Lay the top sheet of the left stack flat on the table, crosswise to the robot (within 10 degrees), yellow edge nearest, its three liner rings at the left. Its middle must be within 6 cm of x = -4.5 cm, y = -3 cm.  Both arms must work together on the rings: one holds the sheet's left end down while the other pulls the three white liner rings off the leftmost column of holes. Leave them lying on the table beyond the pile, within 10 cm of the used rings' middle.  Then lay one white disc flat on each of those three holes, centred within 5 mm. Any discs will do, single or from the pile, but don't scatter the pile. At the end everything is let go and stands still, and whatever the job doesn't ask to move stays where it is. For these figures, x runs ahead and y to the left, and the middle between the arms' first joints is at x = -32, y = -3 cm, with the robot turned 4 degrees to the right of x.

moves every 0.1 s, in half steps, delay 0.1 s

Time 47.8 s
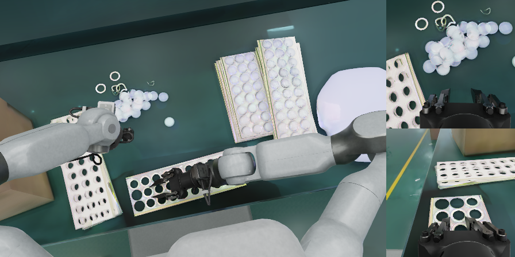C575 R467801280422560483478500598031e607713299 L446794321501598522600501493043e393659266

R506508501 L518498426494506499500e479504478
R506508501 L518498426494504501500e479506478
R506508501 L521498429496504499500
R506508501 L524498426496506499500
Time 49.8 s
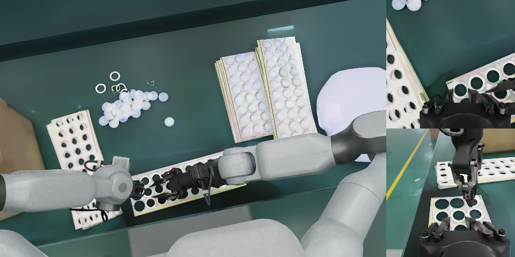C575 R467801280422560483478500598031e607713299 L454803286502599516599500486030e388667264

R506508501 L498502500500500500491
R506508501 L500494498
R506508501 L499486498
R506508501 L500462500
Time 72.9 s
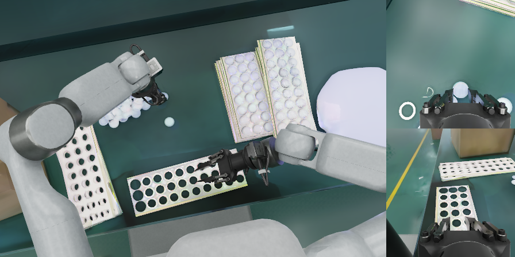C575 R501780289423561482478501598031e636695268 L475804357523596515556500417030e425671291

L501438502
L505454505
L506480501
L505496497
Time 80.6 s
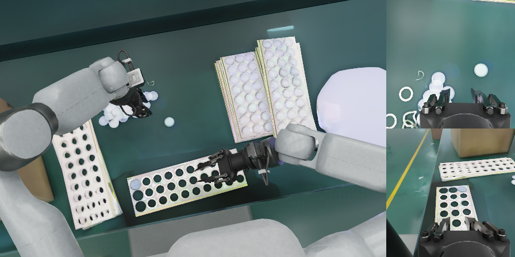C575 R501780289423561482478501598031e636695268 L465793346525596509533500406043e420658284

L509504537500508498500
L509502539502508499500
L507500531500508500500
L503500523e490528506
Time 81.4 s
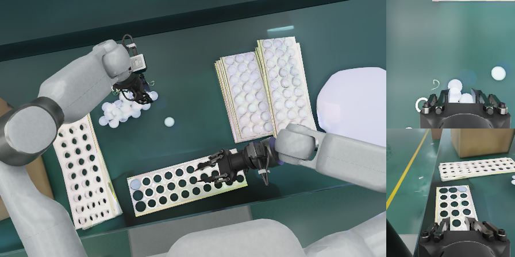C575 R501780289423561482478501598031e636695268 L466795356526596506525500403043e419669288

L503504515e493522502
L502502511e487522501
L503500505
L501498502
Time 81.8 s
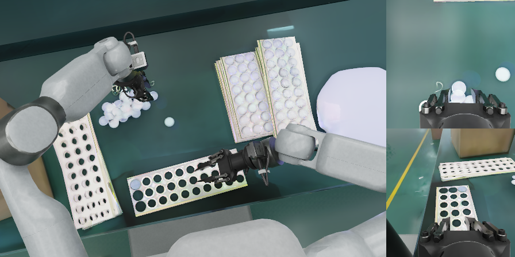C575 R501780289423561482478501598031e636695268 L466796358526596506524500403043e418672288

hold
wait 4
L500514502
L500530502
L500538502
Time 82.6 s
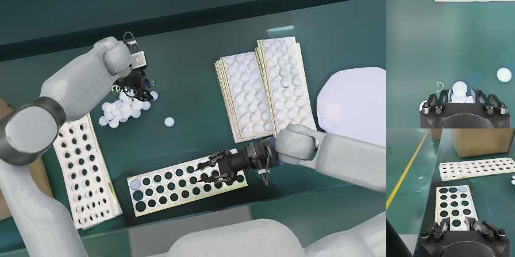C575 R501780289423561482478501598031e636695268 L466798358527596506524500403043e418673288

L500538500
L498526501e490530500
L500514500e484524496
L504502501
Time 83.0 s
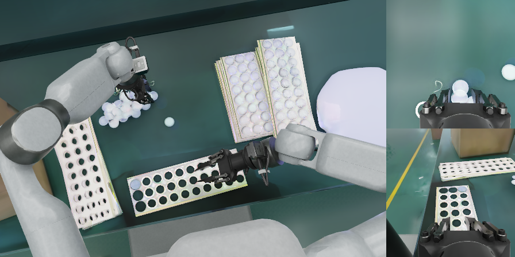C575 R501780289423561482478501598031e636695268 L466804358526596506524500403043e418679289

hold
L500502498500500500478
L500502498500500500478
L500502498500500500485
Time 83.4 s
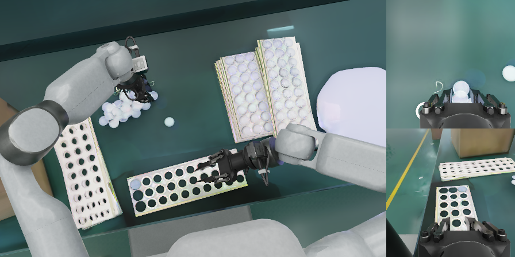C575 R501780289423561482478501598031e636695268 L466804359526596506524500403033e417680289

L500502498500500500492
L500502498500500500492
L500502498500500500492
L506498499
L512496501
L520494501
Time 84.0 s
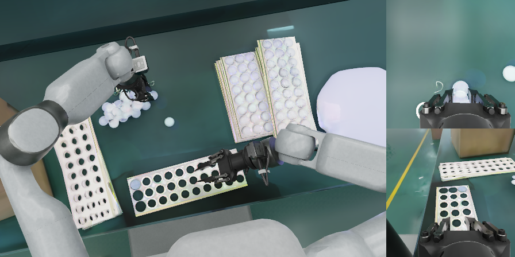C575 R501780289423561482478501598031e636695268 L466804359526596507525500403030e417680289

L528494503
L524490504e501506502
L519486505e498506500
L511464505
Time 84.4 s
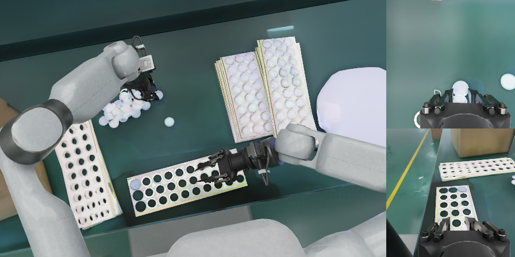C575 R501780289423561482478501598031e636695268 L471803359526596506524500403030e418680290

L504444501
L501454506
L501480504
hold
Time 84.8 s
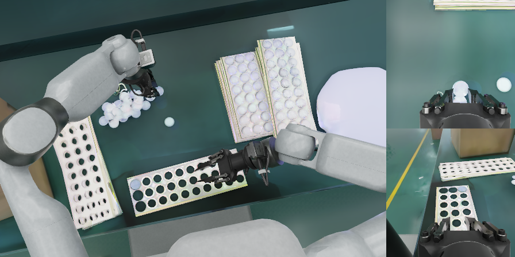C575 R501780289423561482478501598031e636695268 L472796359526596507524500403030e417676289

hold
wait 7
L496500485500492500490
L493500468500486500490
L495498445500480500490
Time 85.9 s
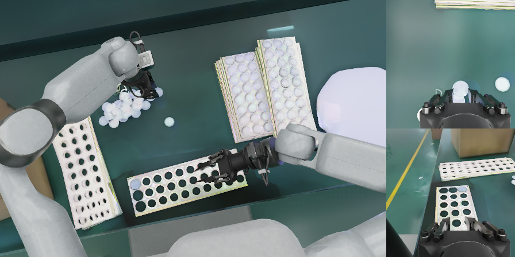C575 R501780289423561482478501598031e636695268 L470795357526596508529500404030e415675287

L498496432500474500490
L498498423499474498490e459468467
L500498422499474498490e468464470
L492498424500474502490
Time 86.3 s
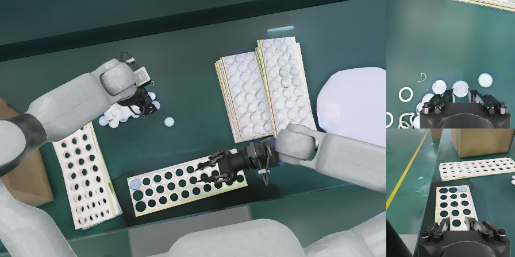C575 R501780289423561482478501598031e636695268 L469795345524596513548500412030e405672281

L490500421498474500490
L499498421499474498490e473476469
L498496423500472500490e486464474
L492498424500474502490
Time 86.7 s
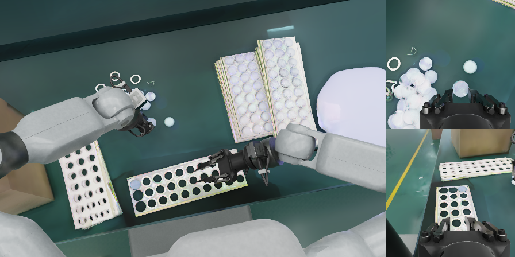C575 R501780289423561482478501598031e636695268 L466794331521596518566500425030e397668274

L490500421498474500490
L492498424500472500490e491468477
L494498424500472500490e502460484
L489498425500474500490
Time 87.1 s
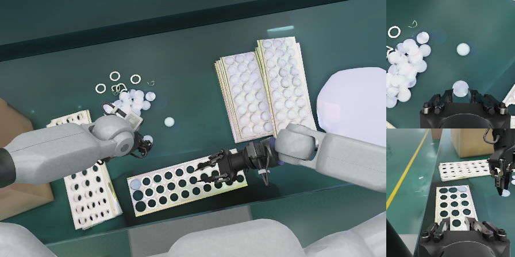C575 R501780289423561482478501598031e636695268 L464794316516596522581500442030e393663268

L490500423498474500490
L492500424498472500490e484496480
L493498426500472500490e484498480
L490498423500472500490
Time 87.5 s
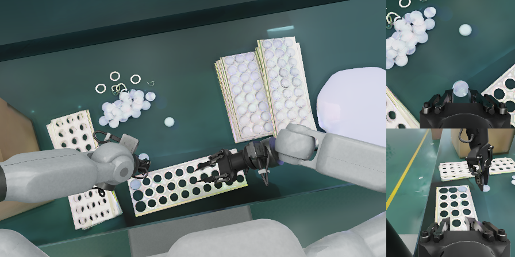C575 R501780289423561482478501598031e636695268 L461794302511596525592500461030e391661264

L492498422498472500490
L492502424498474500490
L494506431498478500490
L498506450498488500490
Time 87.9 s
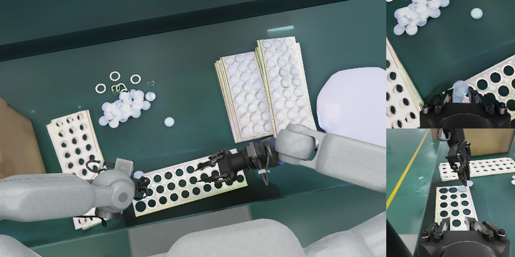C575 R501780289423561482478501598031e636695268 L459793288505596527598501480030e387663261

L499514463498496500490
L495522468500496500490
L496524466
L497518470
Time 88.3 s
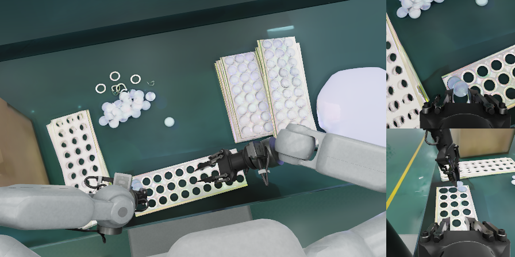C575 R501780289423561482478501598031e636695268 L458796281504596527599500485030e385666261

L498512481
L498512489
L499514496
L499516496
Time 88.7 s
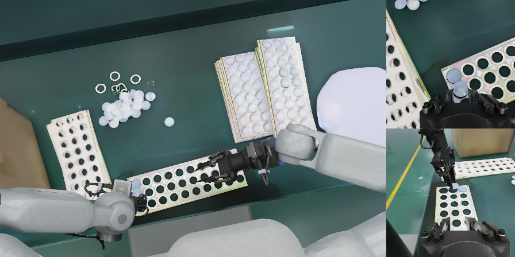C575 R501780289423561482478501598031e636695268 L458799278504596527599500485030e385669261

L500518498
L499518498e497520503
L498516500e496518501
L500508500500498500514
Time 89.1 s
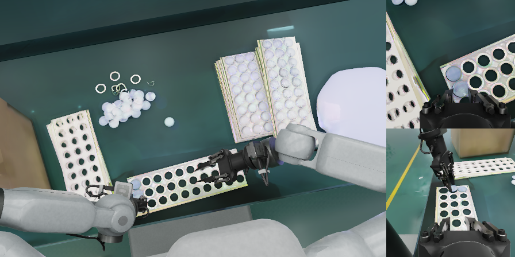C575 R501780289423561482478501598031e636695268 L458802277504596527599500485030e385671263

L500502502500498500514
L501502502500498500511
hold
hold
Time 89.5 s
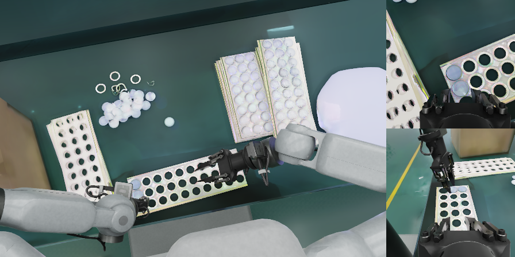C575 R501780289423561482478501598031e636695268 L458803276504596526599500486042e385672262

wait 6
L500482500
L500466502
L508454518
L515450532
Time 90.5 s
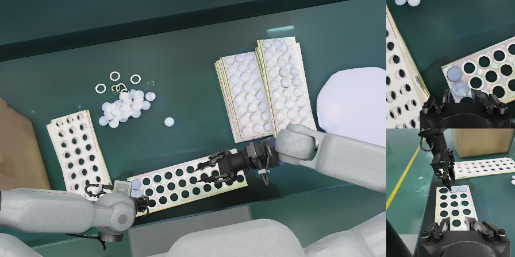C575 R501780289423561482478501598031e636695268 L458799277503596526599500487043e385670261

L522466553
L523484565500500500500
L524494570
L524498570498498500500
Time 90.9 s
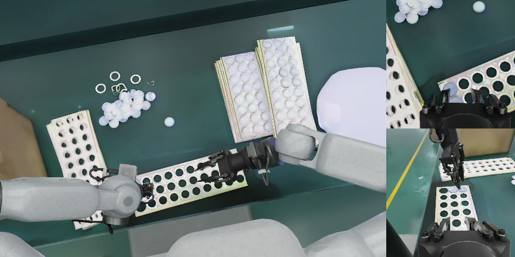C575 R501780289423561482478501598031e636695268 L462793287503597525599500487043e388666263

L525500568
L524500570e518518527
L525500568498500500500e516524527
L525500566
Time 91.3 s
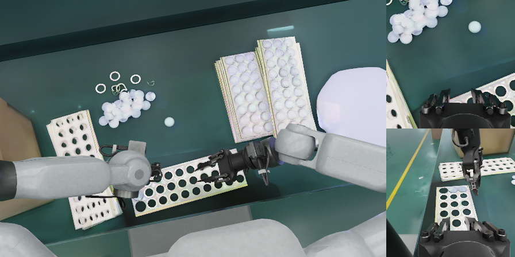C575 R501780289423561482478501598031e636695268 L467793300503597524599500487043e393667270

L526498570500498500500
L525500566498498501500
L525500568e521530526
L524498570498498500500e515538522
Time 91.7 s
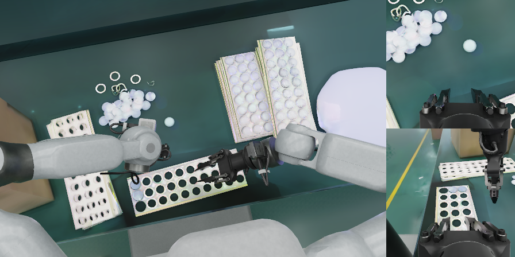C575 R501780289423561482478501598031e636695268 L472793313502598522599500488043e399669276

L525500566
L524500563
L512502542500498500500
L509506531e506532510
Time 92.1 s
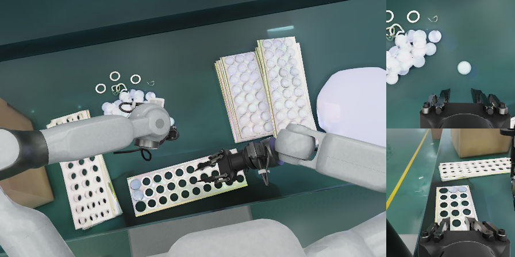C575 R501780289423561482478501598031e636695268 L477793325502598521599500489043e404674281

L511510530e503540511
L514510528
L508506525
L506504518
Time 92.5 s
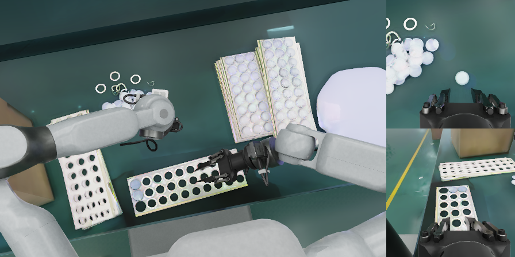C575 R501780289423561482478501598031e636695268 L479795331502598521599500489043e405680283

L505506514e501526504
L505508512e499530504
L505510512
L503508513
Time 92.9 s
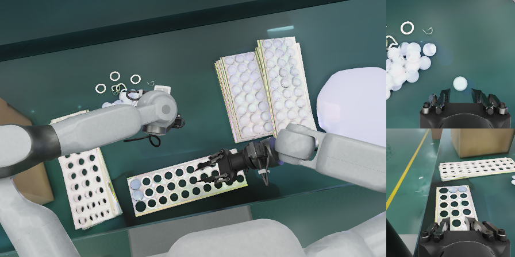C575 R501780289423561482478501598031e636695268 L480796334502598521599500489043e406683284

L503506511498500500500
L502504507
Le498514500
Le496512499
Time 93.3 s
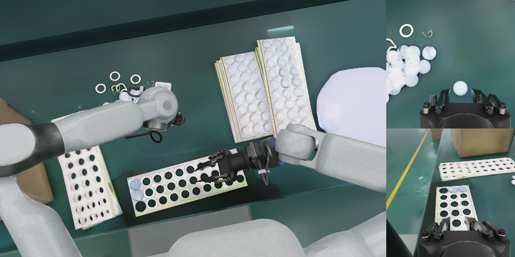C575 R501780289423561482478501598031e636695268 L481797336502598520599500489043e407684285

hold
hold
hold
L498512500
L498524501
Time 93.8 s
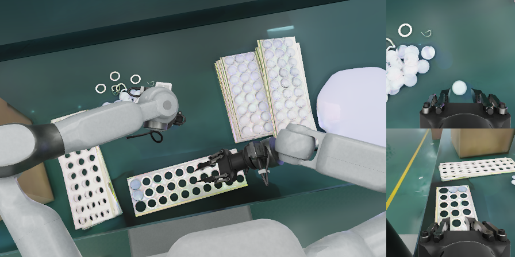C575 R501780289423561482478501598031e636695268 L481798336503598520599500489043e407686285

L496532499
L499532498
L500522498
L500512498e498520500
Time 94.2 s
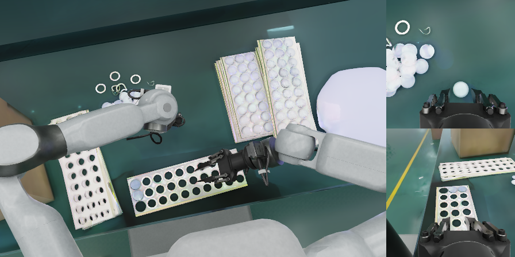C575 R501780289423561482478501598031e636695268 L481803336503598520599500489043e407689285

L500506500e497516497
hold
L500502498500500500478
L499502498500500500478
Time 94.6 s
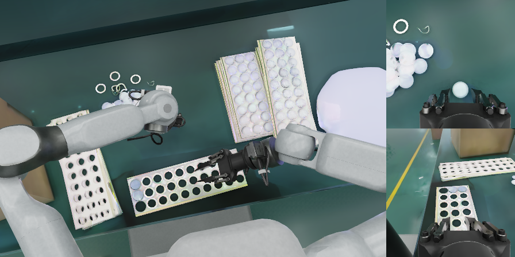C575 R501780289423561482478501598031e636695268 L481804336503598520599500489040e407691285

L499502498500500500485
L500502498500500500492
L500502498500500500492
L500502498500500500492
L500494498
L500486498
L500462500
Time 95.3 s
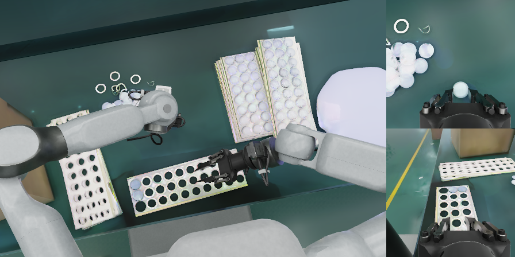C575 R501780289423561482478501598031e636695268 L481804336502598520599500489030e407690285

L501438504
L504454507
L503482503
hold
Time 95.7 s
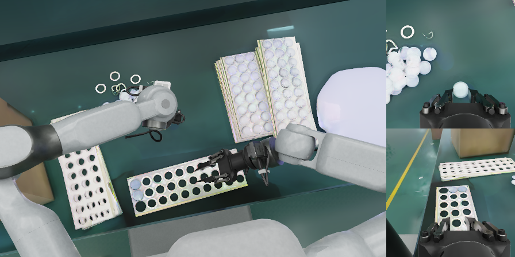C575 R501780289423561482478501598031e636695268 L481796336503598520599500490030e406686284

hold
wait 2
L496496485
L489496469
L486498447
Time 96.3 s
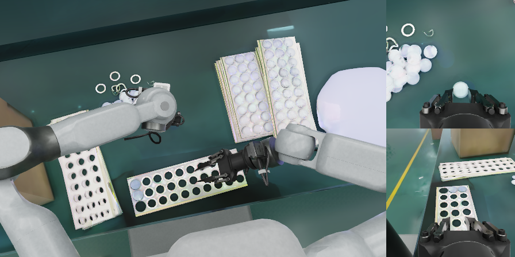C575 R501780289423561482478501598031e636695268 L480796334503598520599500490030e404686283

L483498436
L482496430
L482496430500504500490
L482496430e461510468
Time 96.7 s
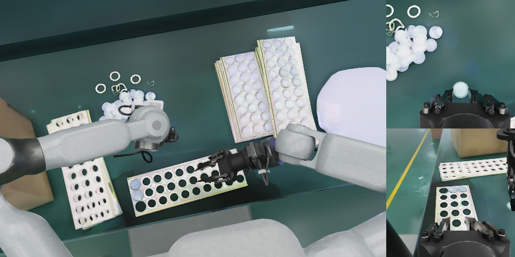C575 R501780289423561482478501598031e636695268 L476795321502598520599500490030e397685277

L481496427e461514466
L485498426
L487498427
L483498428
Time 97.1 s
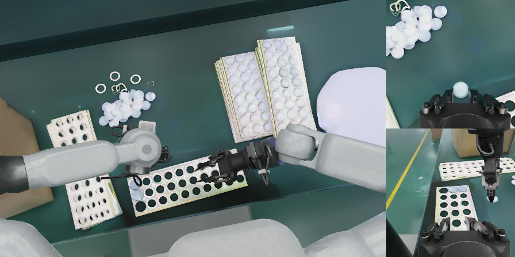C575 R501780289423561482478501598031e636695268 L471795307502598520599500489030e389686270

L483496428500504500490
L482496430
L483496428
L482496430
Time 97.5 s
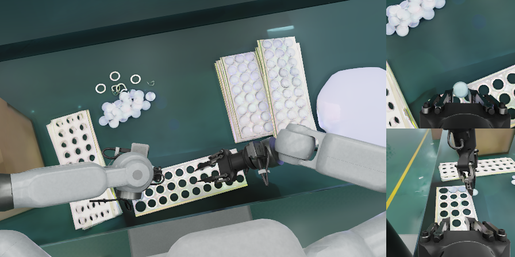C575 R501780289423561482478501598031e636695268 L467794293503598520599500488030e383687263

L482496430
L482500430498502500490
L484502432
L490502456
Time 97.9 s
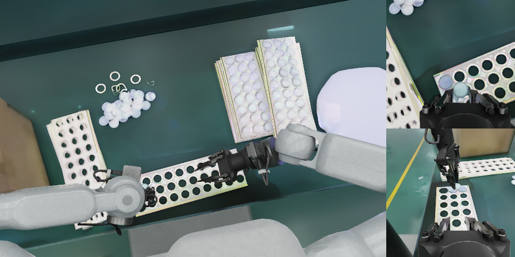C575 R501780289423561482478501598031e636695268 L463794280503598520599500487030e378687255

L494512466
L493520471
L492522465
L494518472
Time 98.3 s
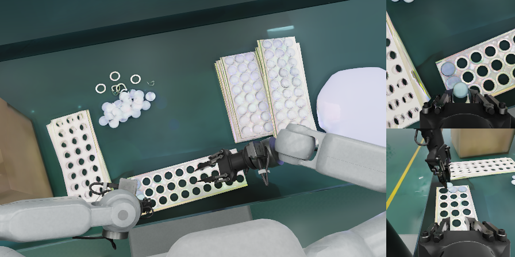C575 R501780289423561482478501598031e636695268 L460796273502598520599500487030e375689251

L498510483
L500512492
L501514496
L501516494
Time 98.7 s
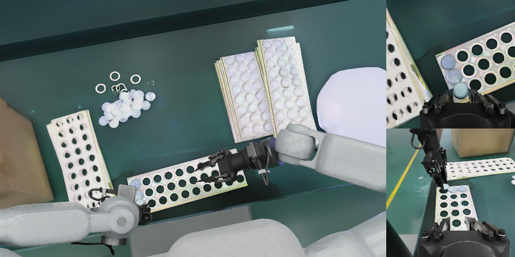C575 R501780289423561482478501598031e636695268 L460799270503598520599500487030e374691250

L500516498
L499518498
L499516498
L500510498500500500514
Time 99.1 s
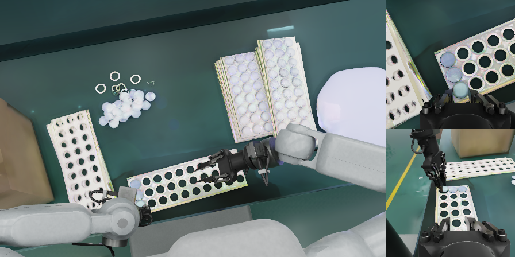C575 R501780289423561482478501598031e636695268 L460802269503598520599500487030e375692250

L500504500500502500514
L500502502500500500510
hold
hold
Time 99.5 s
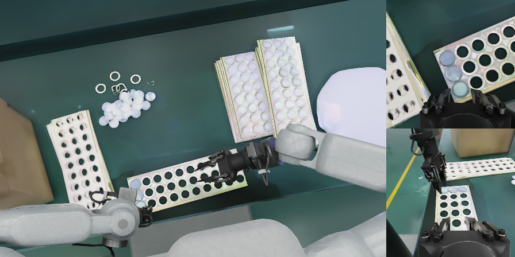C575 R501780289423561482478501598031e636695268 L460803269503598519599500486042e375693250

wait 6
L502488500
L500478500
L502460499498502500500
L503448495492502500500
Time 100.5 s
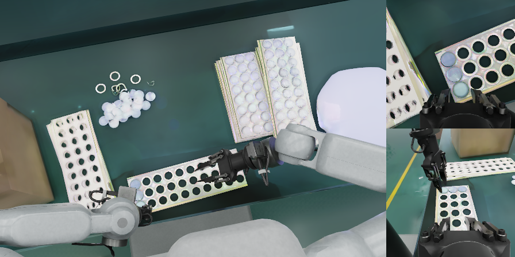C575 R501780289423561482478501598031e636695268 L460800268503598518599500487042e375691250

L505442497489502502500
L503442497489502503500
L503456497491502502500
L504468501494502501500
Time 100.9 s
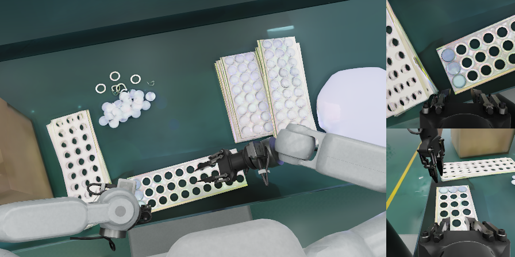C575 R501780289423561482478501598031e636695268 L460790266501600509599500487042e375685250

L502484500e505474503
L498494508e503482503
L496500501
hold
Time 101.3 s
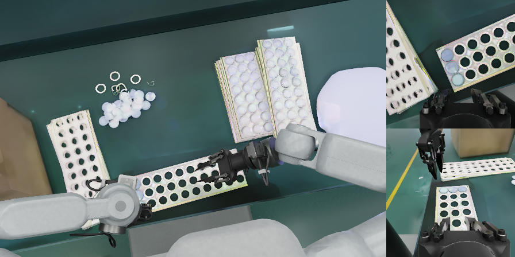C575 R501780289423561482478501598031e636695268 L461787266501600507599500486042e376681251

hold
hold
hold
hold
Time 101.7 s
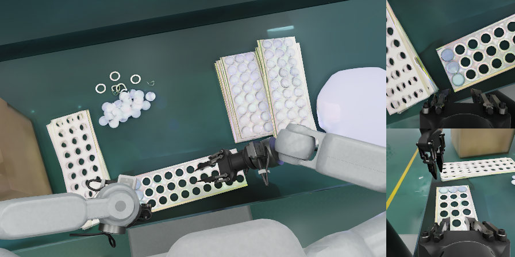C575 R501780289423561482478501598031e636695268 L460787266501600507599500486042e376681250

hold
hold
hold
hold
